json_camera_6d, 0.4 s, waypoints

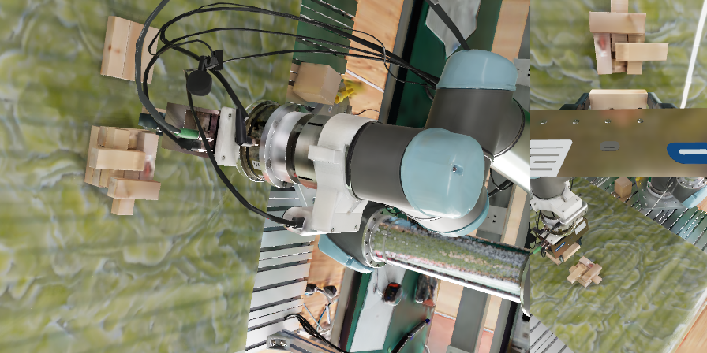R -116 -68 739, -78 -19 60, -60 -3 -80, 74. Camera 640, 79 20 -59
{"arm": {"position": [-0.116, -0.068, 0.739], "rotation": [-0.176, 0.980, 0.090, -0.602, -0.035, -0.798], "gripper": 0.074}}

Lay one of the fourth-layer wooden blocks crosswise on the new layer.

{"arm": {"position": [-0.130, -0.141, 0.746], "rotation": [-0.173, 0.981, 0.091, -0.600, -0.032, -0.799], "gripper": 0.062}}
